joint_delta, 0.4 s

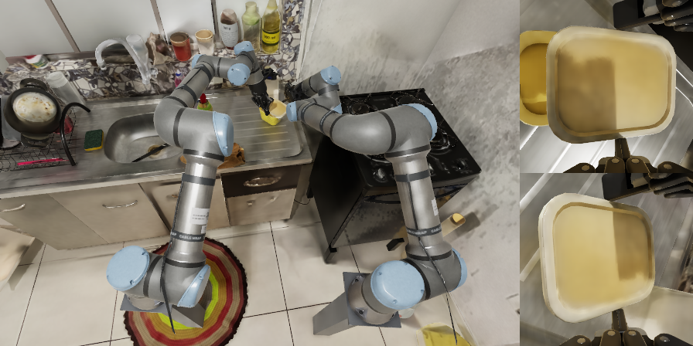R joints -69 -144 -67 -24 112 -112, 856 -68 235, 36 53 -76, 52 57 64, 1. L joints -98 -148 -43 -87 69 32, 771 12 233, -17 -35 -92, -60 -71 38, 0. Camera -193 4 1159, 56 2 -83, 6 -100 1

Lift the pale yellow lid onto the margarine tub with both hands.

R496498504494512488499 L496497508506494490499
